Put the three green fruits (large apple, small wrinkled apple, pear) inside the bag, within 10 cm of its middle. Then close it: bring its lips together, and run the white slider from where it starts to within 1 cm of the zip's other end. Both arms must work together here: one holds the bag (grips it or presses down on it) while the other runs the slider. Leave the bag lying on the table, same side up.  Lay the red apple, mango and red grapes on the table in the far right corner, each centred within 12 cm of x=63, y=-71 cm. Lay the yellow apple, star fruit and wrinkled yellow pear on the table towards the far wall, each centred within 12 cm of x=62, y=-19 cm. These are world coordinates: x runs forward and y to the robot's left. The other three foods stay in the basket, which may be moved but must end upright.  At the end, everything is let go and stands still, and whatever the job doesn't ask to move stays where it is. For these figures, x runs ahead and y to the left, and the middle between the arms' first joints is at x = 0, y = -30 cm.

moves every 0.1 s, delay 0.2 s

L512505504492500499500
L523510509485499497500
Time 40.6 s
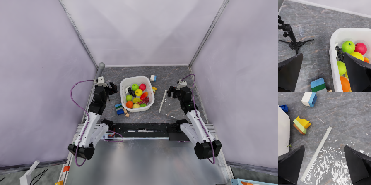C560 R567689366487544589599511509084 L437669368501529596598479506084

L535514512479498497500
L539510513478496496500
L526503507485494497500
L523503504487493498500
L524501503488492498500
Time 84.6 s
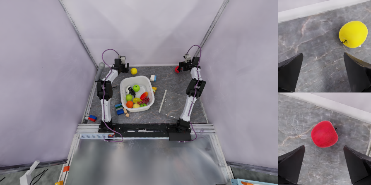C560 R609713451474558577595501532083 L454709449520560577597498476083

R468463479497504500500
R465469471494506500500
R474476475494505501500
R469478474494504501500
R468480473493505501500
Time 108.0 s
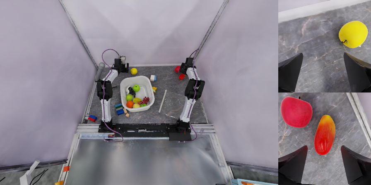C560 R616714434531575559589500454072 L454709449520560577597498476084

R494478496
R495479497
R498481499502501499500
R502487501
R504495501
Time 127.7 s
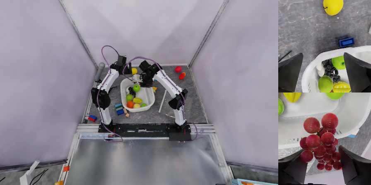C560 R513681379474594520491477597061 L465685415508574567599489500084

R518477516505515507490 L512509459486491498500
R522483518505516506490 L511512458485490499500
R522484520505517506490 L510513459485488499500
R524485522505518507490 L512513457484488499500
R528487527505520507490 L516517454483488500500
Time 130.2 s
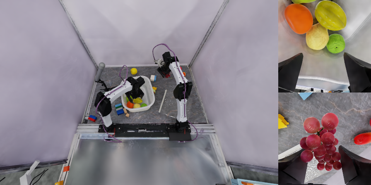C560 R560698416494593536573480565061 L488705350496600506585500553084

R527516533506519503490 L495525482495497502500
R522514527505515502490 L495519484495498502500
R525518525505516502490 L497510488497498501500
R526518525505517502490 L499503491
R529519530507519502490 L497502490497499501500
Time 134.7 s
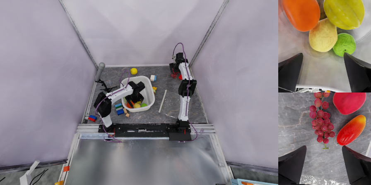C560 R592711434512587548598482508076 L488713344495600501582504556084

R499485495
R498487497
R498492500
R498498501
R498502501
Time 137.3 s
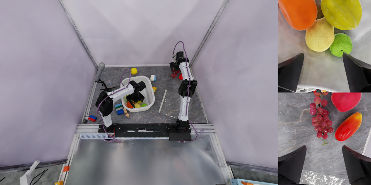C560 R592706433513586549598481507076 L490713345495600498580505560079

L492533493495496504500
L493531495496496503500
L493529495497496503500
L493526496497496503500
L493524496497496503500
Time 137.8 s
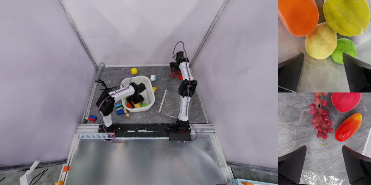C560 R592706433513586549598481507076 L489719344494600497579507560079

L493524495497496503500
L492522495496496503500
L492524493496497503500
L492526492496497504500
L492528492496498504500
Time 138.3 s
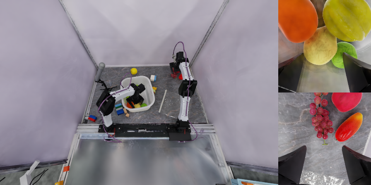C560 R592707433513587548598481508076 L489722345494600497579506561079

L492527492496498504500
L492525491496498505500
L493520491496498505500
L494514492497498504500
L493512492497498504500
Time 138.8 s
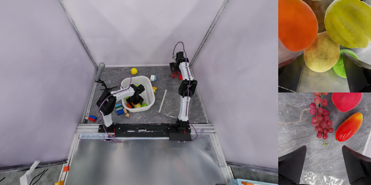C560 R592707433513587548598481508076 L489726345495600497578506562079

L493512492497498504500
L493511492497498504500
L495508494497499503500
L498503497
hold
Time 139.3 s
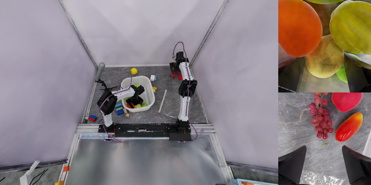C560 R592707433513587548598481508076 L487728344493600495577509563079

hold
hold
hold
L500499499500500500460
L500499499500500500460
L500499499500500500460
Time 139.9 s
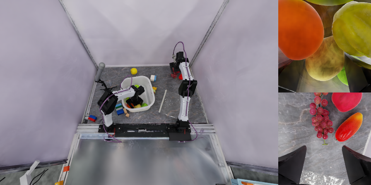C560 R592707433513587548598481508076 L487729343492599494577510564074

L499499500500500500460
L499499500500500500460
L499499500500500500460
hold
hold
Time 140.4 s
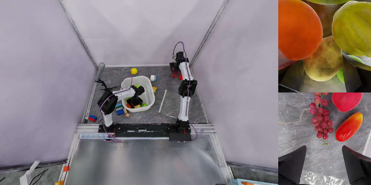C560 R592707433513587548598481508076 L487729343492599494577510563068

L501482501
L502465502
L504451503
L505442505
L502443509503501497490
L499446514505503496490
L493449530511506494490
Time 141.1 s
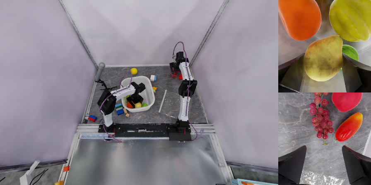C560 R592707433513587548598481508076 L489719345491599493577511563068

L488451546517510492490
L485460549518510493490
L485468544517509494490
L490476533515509496490
L495480528513508496490
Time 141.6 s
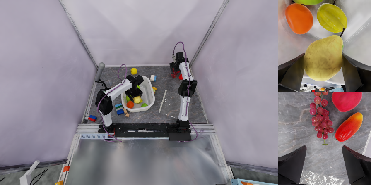C560 R592707433513587548598481508076 L487704355497600504580500560068

L497481527513506495490
L498480528513505495490
L499480527513504495490
L500479526513503495490
L500479526513503494490
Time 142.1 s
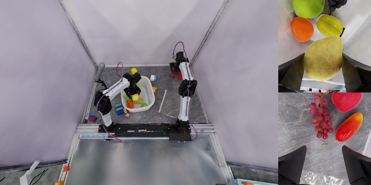C560 R592707433513587548598481508076 L484702360498600509584497554068

L500479526512503494490
L500480523512502495490
L501481521511502495490
L503483518510502495490
L503483517510501495490
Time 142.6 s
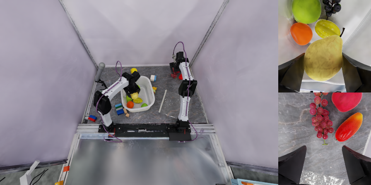C560 R592707433513587548598481508076 L483701363499599512585494552068

L503483517509501495490
L502483517509501495490
L502484515508501496490
L501489511506500497490
L501496505503500499490
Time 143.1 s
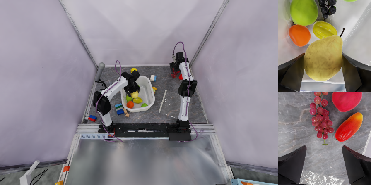C560 R592707433513587548598481508076 L483699365501599517585490551068

L501501502
L500503500
L500503499
L500503499
L500503499
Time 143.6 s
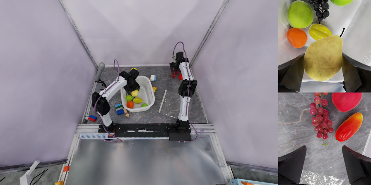C560 R592707433513587548598481508076 L484696367504598521585486550068

L500503499
L500503499
L500503499
L500503499
L500503499
L500503499
L500503499
L500503499
L500503499
L500503499
L500502499
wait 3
L497493507502508497490
L495486515504515494490
L493479524507521491490
L494473531510525489490
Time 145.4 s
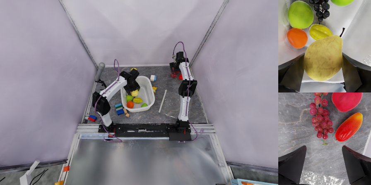C560 R592707433513587548598481508076 L483696367504598521586486549068

L497471533513529488490
L499472533514531488490
L500475535515532489490
L501477538516532490490
L502480542518532491490
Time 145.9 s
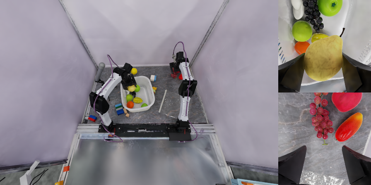C560 R592707433513587548598481508076 L478689378518595527593475526068

L502482544519532491490
L501483546520531492490
L501482549522530492490
L499482551523530492490
L499482551524530492490
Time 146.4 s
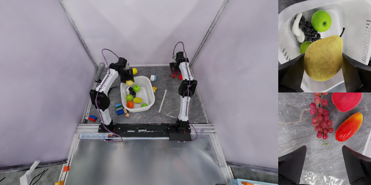C560 R592707433513587548598481508076 L475686392533589533594467493068

L496482552526529493490
L495483552527528494490
L500483537522522494490
L500485538523522495490
L499487540523523495490
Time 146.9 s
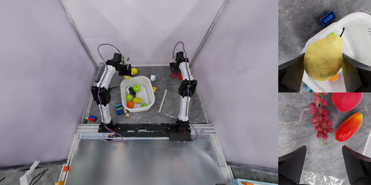C560 R592707433513587548598481508076 L470686409546580539587468462068

L500486535521520495490
L497495539520520496490
L497502537520521496490
L501500535519521496490
L501507535519521496490
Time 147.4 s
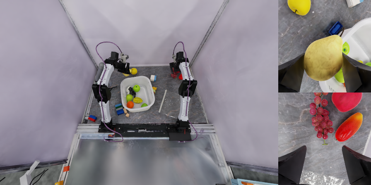C560 R592707433513587548598481508076 L466688421554573542578475442068

L501511533518521496490
L501514534519522496490
L502518533519522495490
L502522531518521495490
L502523528517521495490
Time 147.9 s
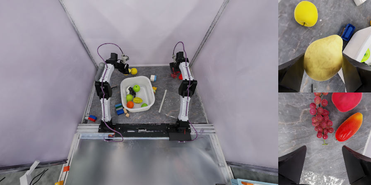C560 R592707433513587548598481508076 L464699431562568539565483426068

L504510523516517495490
L504510521516516494490
L504513518516516494490
L504518520516516493490
L503516517514514494490
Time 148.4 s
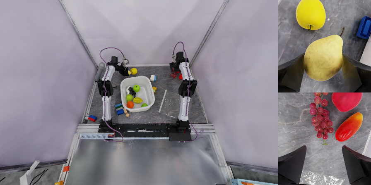C560 R592707433513587548598481508076 L462713438568565534552489416068

L503521514512512494490
L504519512512510494490
L506513511512509493490
L506516507509507493490
L505510505507506494516
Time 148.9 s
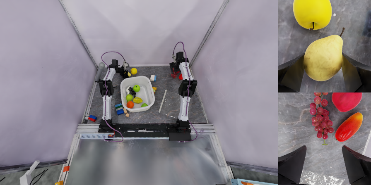C560 R592707433513587548598481508076 L461725442572562532544496410068

L505504504505505494516
L504504502504504496515
L504503500503504496500
L504500500503504496500
L504498500503504496500
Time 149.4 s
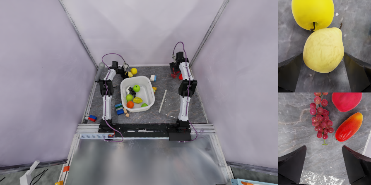C560 R592707433513587548598481508076 L462729444574559532541498409083

L504497500503504496500
L503498499502503497500
hold
L494491497
L488481495
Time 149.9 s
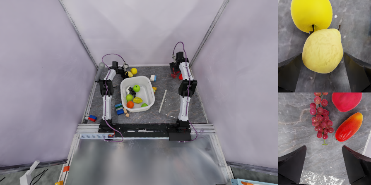C560 R592707433513587548598481508076 L463729444576556532538500408083

L482468492
L478456490
L477438488
L477419489
L485423493505500500500
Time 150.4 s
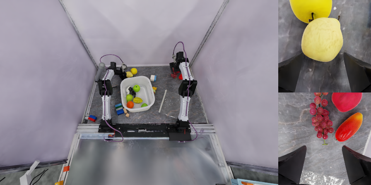C560 R592707433513587548598481508076 L457729442577557530538496408083

L494436493505501500500
L500455491
L503467493
L502469495
L502468497503500501500
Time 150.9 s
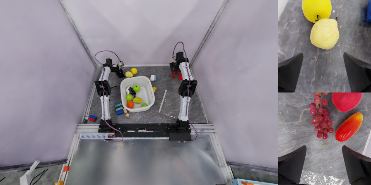C560 R592707433513587548598481508076 L452717441577556530538497408083

L502469499504500501500
L502472500504500501500
L501481500503500501500
L500495500
L500507500
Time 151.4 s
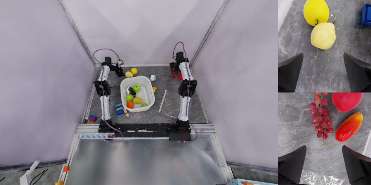C560 R592707433513587548598481508076 L452709440577555531538499408083

L499513500
L499513500
L499513501
L499512502
L499512501
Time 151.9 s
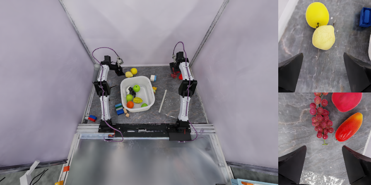C560 R592707433513587548598481508076 L452706440577555532538500408083

L499512501
L499511501
L499511501
L499509501
L499505501
hold
L500498501
L500498501
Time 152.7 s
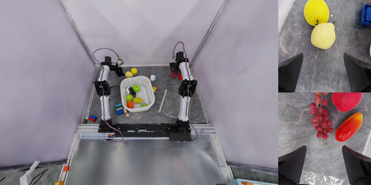C560 R592707433513587548598481508076 L452710440577556531538498408083

L501498501
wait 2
L504498500
L508498501502501500500
L514497501503502500500
L519496500503504500500
L525492500504505500500
L527489502506505500500
L529487505508505499500
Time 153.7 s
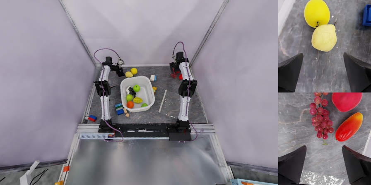C560 R592707433513587548598481508076 L454711440577556531537501407083

L530485506509506499500
L534485505509506499500
L538484504510507499500
L542468505511503502500
L543452505512498504500
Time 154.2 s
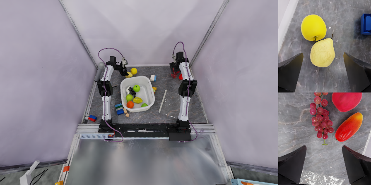C560 R592707433513587548598481508076 L464709442579553530531508405083

L547439497510496504500
L550425491510495502500
L535427492510496500500
L530430487508497498500
L525441483505498497500
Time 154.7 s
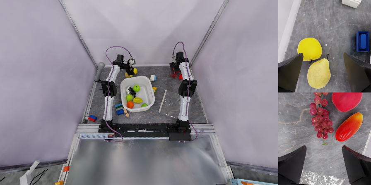C560 R592707433513587548598481508076 L482703441577556531527515405083

L528450477502500496500
L520459481502499497500
L527462472500502496493
L530466466499504496493
L532466463498505496495
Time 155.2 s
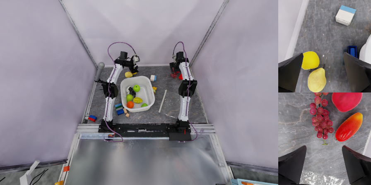C560 R592707433513587548598481508076 L492691436578553532526518405082

L526468470499504496500
L524470466499505497500
L521475459497506498500
L521478452496507499500
L518476460498506499500
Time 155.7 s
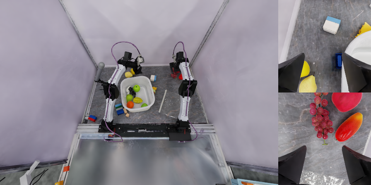C560 R592707433513587548598481508076 L502687426580554526521515403077

L513480456498507501500
L505488453498508503500
L499497446496509506500
L499494457498508505500
L495495459501508507500
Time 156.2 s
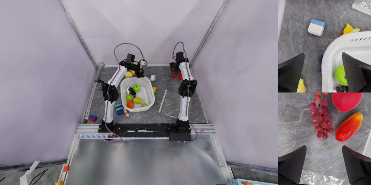C560 R592707433513587548598481508076 L506686413580557516513510401077

L488502460502508509500
L481511454500508512500
L484504463501507509500
L483504465502508509500
L480507465502509510500
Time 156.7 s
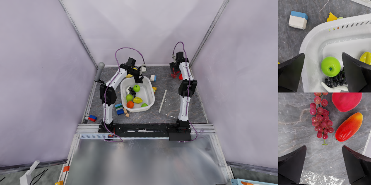C560 R592707433513587548598481508076 L503691399575566507503508400077

L475514459501509512500
L480508466501508509500
L480508465501509509500
L480509465501509509500
L476516458500510511500
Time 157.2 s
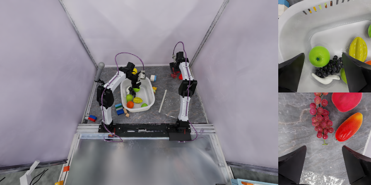C560 R592707433513587548598481508076 L496698389567574501493507400077

L481511464500509509500
L483511465500509508500
L484513466500510508500
L482517462499510508500
L485514466499509508500
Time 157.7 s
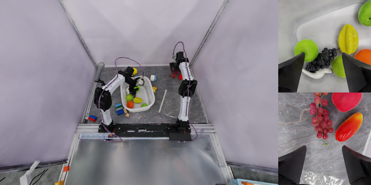C560 R592707433513587548598481508076 L489704378559580494483505402077

L490512472500507506500
L494510478501506504500
L497510480501505503500
L499507485501504502500
L500504488502503501500
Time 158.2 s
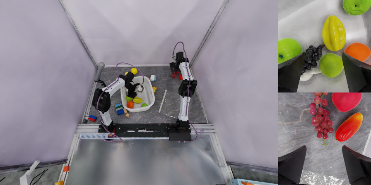C560 R592707433513587548598481508076 L485712369552585488475501403077

L500502490
L500503489501502501500
L500502489
L500502489
L499500489501502501500
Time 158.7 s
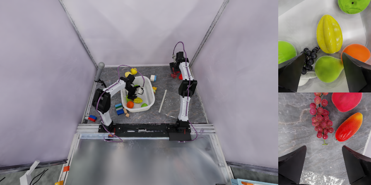C560 R592707433513587548598481508076 L485716367550586487473501404077

L499497491
L500494493
L500494493
L499494493
L499494492
